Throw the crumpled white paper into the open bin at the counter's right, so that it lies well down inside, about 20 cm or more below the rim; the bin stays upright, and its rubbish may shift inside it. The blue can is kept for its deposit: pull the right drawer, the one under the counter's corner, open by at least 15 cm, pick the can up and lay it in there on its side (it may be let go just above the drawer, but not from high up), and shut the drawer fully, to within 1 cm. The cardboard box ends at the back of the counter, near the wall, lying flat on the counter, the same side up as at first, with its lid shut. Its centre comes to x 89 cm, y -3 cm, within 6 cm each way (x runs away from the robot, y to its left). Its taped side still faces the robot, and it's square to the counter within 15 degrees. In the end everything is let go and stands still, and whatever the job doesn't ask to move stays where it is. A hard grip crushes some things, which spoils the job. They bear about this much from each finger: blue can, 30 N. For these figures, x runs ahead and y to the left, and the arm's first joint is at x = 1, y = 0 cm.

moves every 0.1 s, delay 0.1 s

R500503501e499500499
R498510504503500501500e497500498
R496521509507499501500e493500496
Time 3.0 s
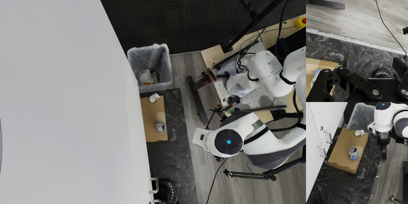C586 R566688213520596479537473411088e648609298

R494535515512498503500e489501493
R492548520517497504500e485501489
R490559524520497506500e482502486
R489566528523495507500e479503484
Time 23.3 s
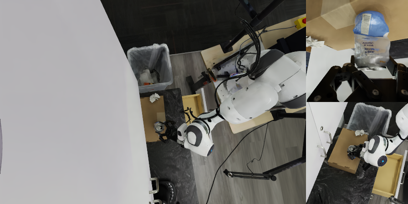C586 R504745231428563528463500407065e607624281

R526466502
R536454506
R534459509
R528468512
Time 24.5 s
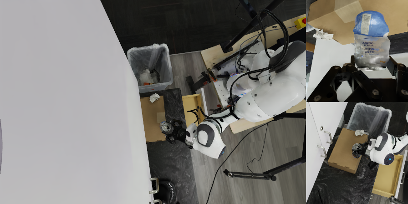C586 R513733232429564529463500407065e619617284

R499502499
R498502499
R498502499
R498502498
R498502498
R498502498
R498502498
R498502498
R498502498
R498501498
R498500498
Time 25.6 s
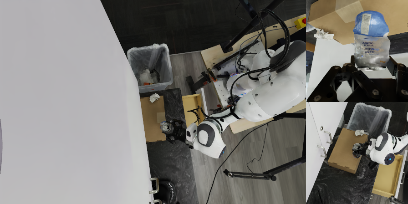C586 R514733232429564529463501407065e620617284

R498500498
R499500498
R499500499
hold
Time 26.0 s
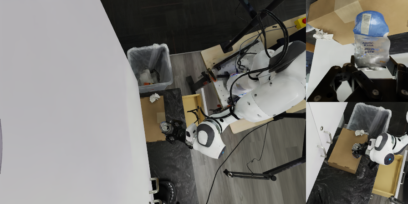C586 R513733232429564528463500407065e619617284

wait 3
R509504505504495496500
R519508509508490491500
R528512513511486487500
R535513519513484484500
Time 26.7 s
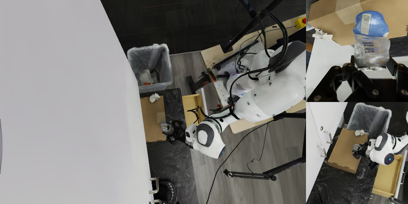C586 R515735232430566527468506405065e619617284

R539510522514483484500
R541508524514482484500
R542507524514481484500
R542507524514481484500
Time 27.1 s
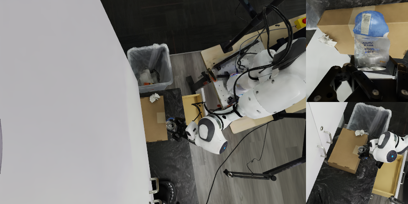C586 R523741235438574525487522403065e622616286

R542508524515481484500
R541509524515481484500
R541511522514481484500
R540512521514481484500
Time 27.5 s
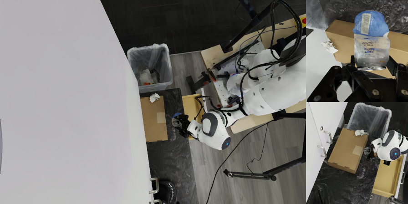C586 R534745239447581525511536407065e626614287

R539513521514482484500
R539514520514482484500
R538515519514481484500
R538516518514481485500
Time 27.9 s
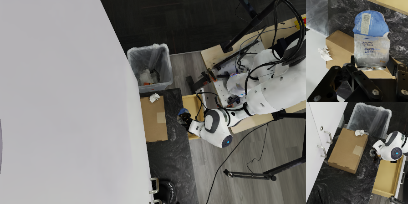C586 R544751243456586527534544417065e628613288

R537517517515481485500
R537518517515482485500
R536521516516482484500
R536524515516482483500
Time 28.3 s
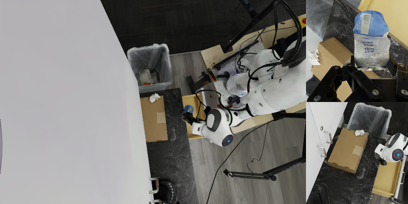C586 R553757246464588531556547432065e628614287

R535526513516482483500
R535528512516482483500
R534529511516482483500
R534529511516482483500
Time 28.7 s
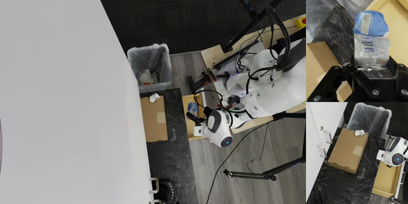C586 R563765249472588537575544451065e624615285

R531530509516483483500
R529530508516483484500
R524532505515483484500
R521534504515484485500
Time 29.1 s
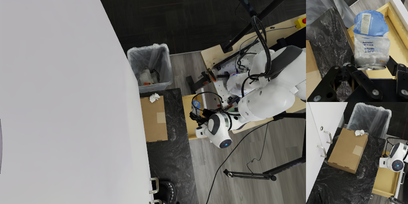C586 R572774251479587545589536472065e617619281

R516537503514484486500
R511539502514485487500
R505541501513485489500
R500543500512486490500
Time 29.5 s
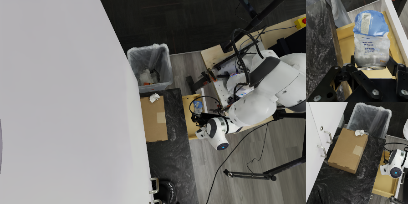C586 R579784252485584552597523490065e607627275

R497544500511487491500
R495545500511487492500
R493544501510488493500
R493544501509489494500
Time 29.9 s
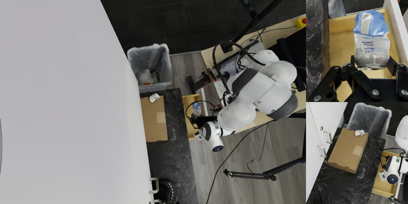C586 R581796251488581558599513503065e597638269

R492541502508491497500
R492538502507493498500
R491536503506495500500
R491534503504496501500
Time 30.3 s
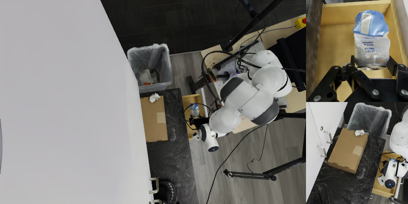C586 R581808250490579561599506510065e591650264

R491524504504496502500
R491522505503497503500
R491520504503497503500
R491518504502497504500
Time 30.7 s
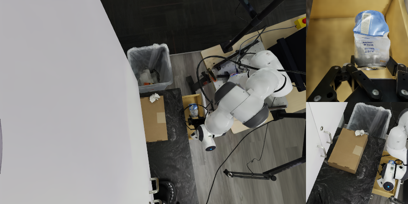C586 R581816250490578562599504511065e588657261

R492514504502497504500
R493512504502498504500
R494511504501498504500
R493511504501498504500
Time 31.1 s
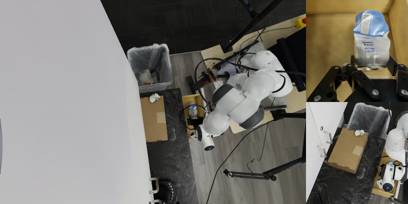C586 R581821250490578562599503512065e587662260

R493511504501499504500
R494511504501499505500
R494511504501499505500
R494509504501499505500
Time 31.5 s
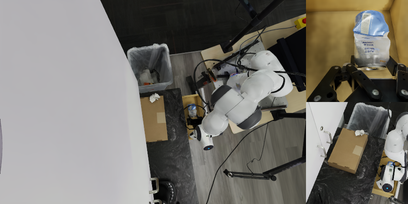C586 R581823250490577563599503512065e586664259

R494507503501499505500
R494504503500499504500
R494503504500499504500
R494502504500499504500
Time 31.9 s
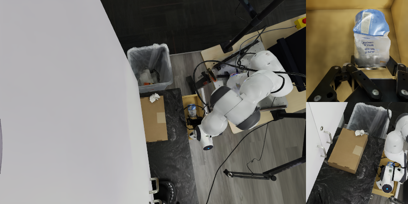C586 R581825250490577563599503512065e586666258

R494502504500499504500
R496502504500499504500
R498502502
R500502501
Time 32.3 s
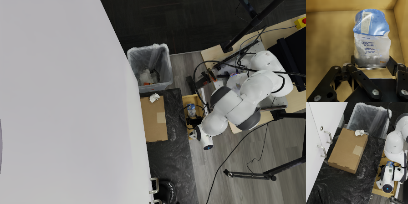C586 R579825251487576563599506513065e586666258

R502501501
R502501501
R502501501
R502501501
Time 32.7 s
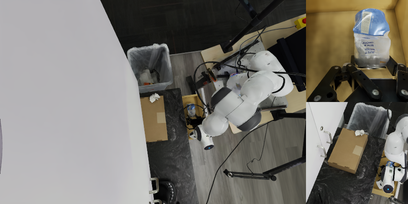C586 R579825251486576563599508513065e587666257

R502501501500500499515
R502501501500500499515
R502501501500500499512
hold
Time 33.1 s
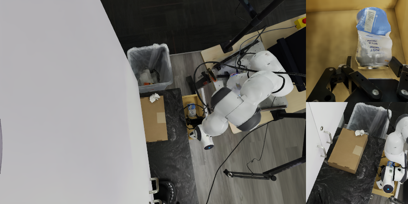C586 R579826251486576563599507513079e587666257

R499498500
R499497500
R499497500
R499497500
R499497500
R499497500
R499497500
R500485495499500499500
R502473491497500499500
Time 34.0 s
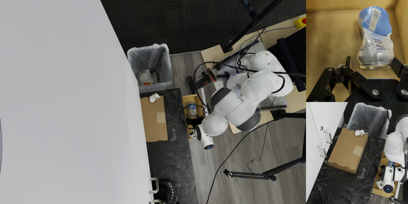C586 R579826251486576563599507513080e587666257

R505452484495499498500
R510435480493499496500
R518425476490499494460
R524420475487499492460
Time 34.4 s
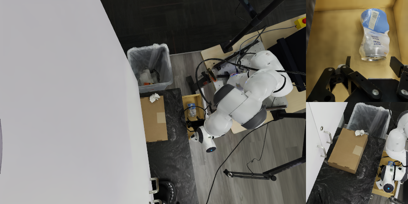C586 R579816244486580558599508513077e589657260

R534430478486499491460
R541440483486500491460
R548459491490500493460
R551473495493500495460
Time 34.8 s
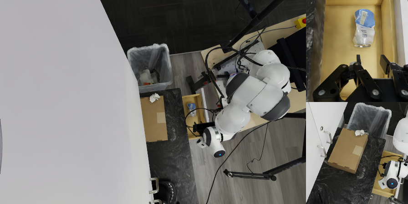C586 R586797234491588546599503513039e595641268

R553485498495500496466
R554490497496501497476
R553493496496502498486
R552493495496502499500
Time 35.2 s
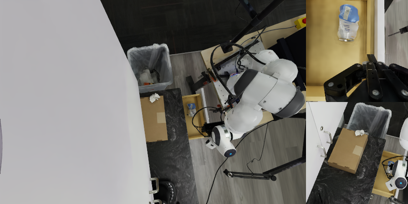C586 R600793233494591541599500515001e600634270

R549498494497502500500
R546504494498502500500
R531517495
R517530495501502501500
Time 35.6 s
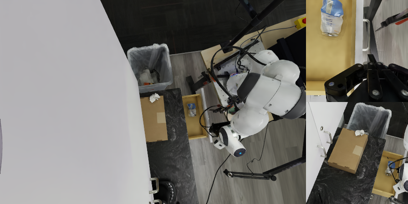C586 R614794231494592539599500515000e603634267

R500538496
R489543494
R485535492
R484526491500503501500
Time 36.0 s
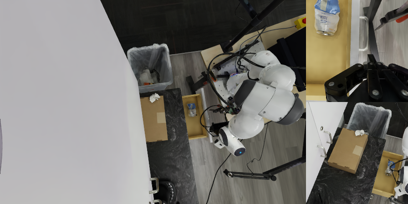C586 R614801232493591540599501515000e601639262

R485517490499502503500
R486510490498502505500
R477507489497504511500
R468506489495506516500
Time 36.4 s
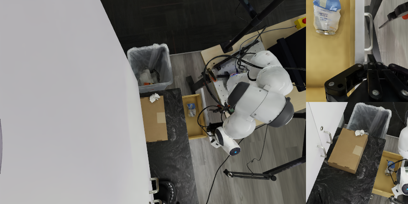C586 R612805231493591540599502513000e598643260

R459506488493508521500
R453505487492510524500
R451503487491511525500
R451501487490512526500
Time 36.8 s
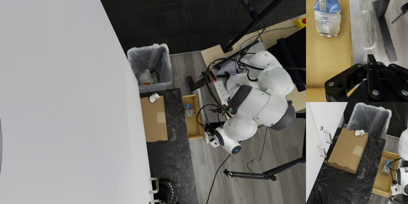C586 R605808230482591537598517506000e600644258

R452500488489513526500
R454499488489514525500
R455499489489514525500
R456499490488514525500
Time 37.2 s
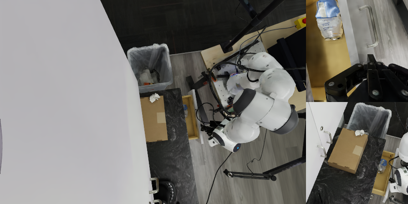C586 R593809228464588531591541489000e604645254

R456499490488514525500
R456501491488514525500
R457502491487514524500
R457504491486514524500
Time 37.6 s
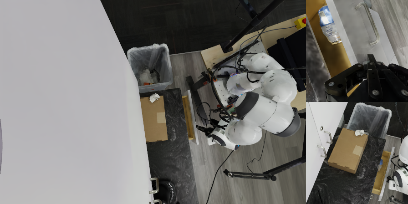C586 R584808227450582527577556470000e606646251

R457504491486514523500
R457505492485514523500
R459505492485513522500
R461505493486512521500
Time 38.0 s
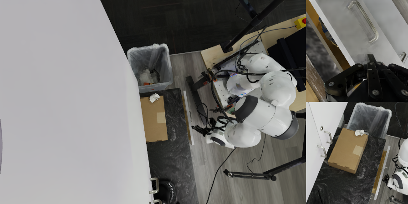C586 R574809225438575523559564451000e607649247

R468504495489510517500
R472504495491508514500
R476504496492506512500
R478504496493505511500
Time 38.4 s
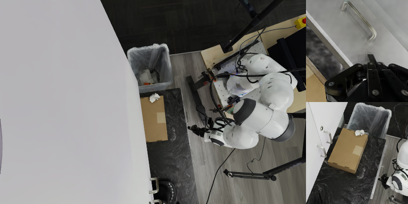C586 R567809224430568522544565438000e607652245

R480504497495504510500
R481504497496503508500
R481504497497502507500
R481504497497502506500
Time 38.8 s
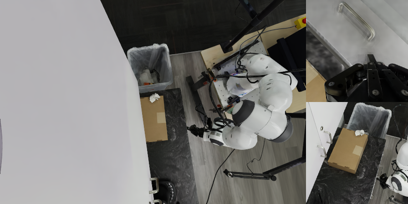C586 R564810223427565521537564433000e607654244

R484503498498501506500
R487503498499500505500
R489503499500500504500
R491503499500500503500
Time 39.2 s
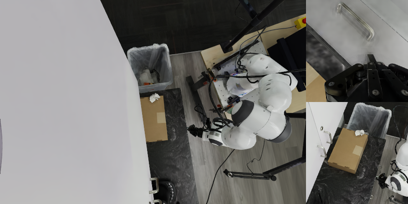C586 R562810223426563521535563431000e606655244

R491503499500500503500
R491503499501500503500
R492503499501500503500
R494503499
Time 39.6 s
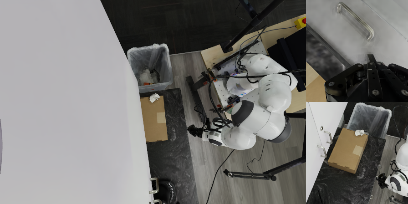C586 R561810223425563521534564431000e606655243

R495501499
R495500499
R495499499
R495498499
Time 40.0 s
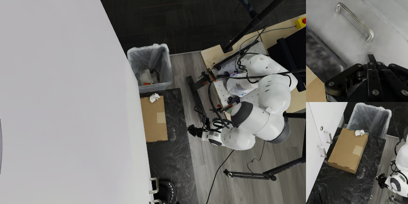C586 R561811223424562521533564431000e607656242

R495498499
R506493500503497497540
R516488502506495494540
R525478506510491488540
R533468511513488483540
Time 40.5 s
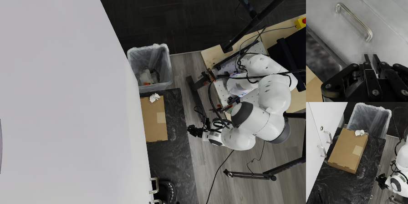C586 R562811222424562521536566433018e607655243

R534459518513487478540
R532453524513487475540
R524450529513487473540
R517448532512487473535
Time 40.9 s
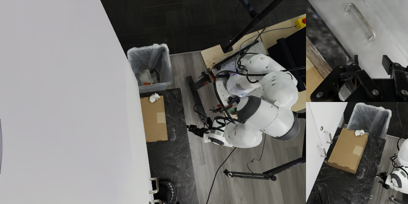C586 R566804224433572519555565447057e608646249

R511447533511487473525
R505445533511487474515
R494442535509487474506
R492443535507488474500
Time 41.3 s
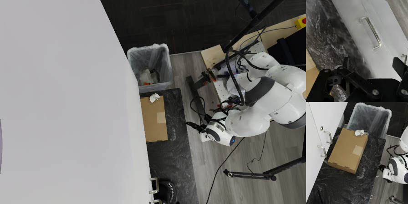C586 R566793232450584522575554462088e609633263

R499456527504490479500
R497461527501493483500
R495466526499495484500
R492470524497498486500
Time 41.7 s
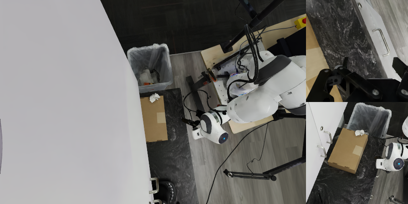C586 R558780241465591524586541471087e611624276

R487473522495500488500
R485476520494501491500
R485479518493502493500
R484481515492503494500
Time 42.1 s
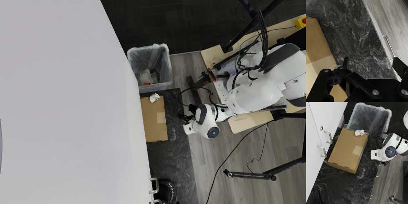C586 R550774249475594523590532469087e613620283

R482481513492503494500
R480481512492503495500
R478481511492503495500
R477481510492503496500
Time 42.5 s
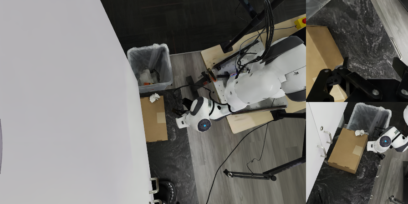C586 R542770256481596520589526462087e613619288

R476481510493503496500
R475481510493503496500
R475481511493504495500
R476482512494504495500
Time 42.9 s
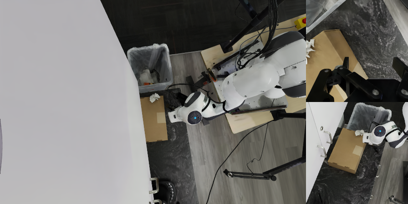C586 R532766262485598516588521456087e612619291

R475483511494504495500
R475485510494503495500
R475486509493503495500
R474488508493503494500
